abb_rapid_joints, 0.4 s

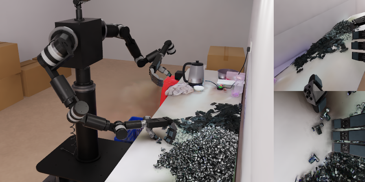R joints 126 -62 -147 -46 49 -23 -16, 530 -131 11, 8 -11 -99, -100 5 -8, 44, tips -110 -64 132, -109 -112 131, -86 -133 134, -63 -152 126. L joints -83 -44 -144 93 -99 -135 -28, 421 437 234, 94 0 -35, 1 -100 3, 114, tips -112 41 144, -161 175 130, -136 197 130, -109 215 121. Camera 932 -1682 907, -32 88 -34, 94 34 0
T_ROB_R: MoveAbsJ [125.8,-61.9,-146.8,-46.1,48.8,-23.2,-16.2], vmax, fine, tool0;
T_ROB_R: g_MoveTo 43.8;
T_ROB_R: Set_thumb [-110.4,-63.6,132.0];
T_ROB_R: Set_index [-109.2,-112.1,131.3];
T_ROB_R: Set_middle [-86.1,-132.7,133.8];
T_ROB_R: Set_ring [-62.8,-151.5,126.4];
T_ROB_L: MoveAbsJ [-82.9,-43.6,-143.9,93.4,-99.3,-135.0,-27.7], vmax, fine, tool0;
T_ROB_L: g_MoveTo 114.0;
T_ROB_L: Set_thumb [-111.6,41.4,144.2];
T_ROB_L: Set_index [-161.1,174.6,129.8];
T_ROB_L: Set_middle [-136.0,196.9,129.6];
T_ROB_L: Set_ring [-109.0,215.2,121.3];

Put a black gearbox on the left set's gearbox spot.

T_ROB_R: MoveAbsJ [126.0,-62.3,-147.2,-45.1,48.5,-23.8,-15.6], vmax, fine, tool0;
T_ROB_R: g_MoveTo 43.1;
T_ROB_R: Set_thumb [-108.8,-64.2,131.7];
T_ROB_R: Set_index [-109.2,-112.0,131.0];
T_ROB_R: Set_middle [-86.4,-133.2,133.9];
T_ROB_R: Set_ring [-63.3,-152.3,126.6];
T_ROB_L: Set_index [-160.6,174.1,130.0];
T_ROB_L: Set_middle [-135.4,196.2,130.0];
T_ROB_L: Set_ring [-108.6,214.6,121.6];
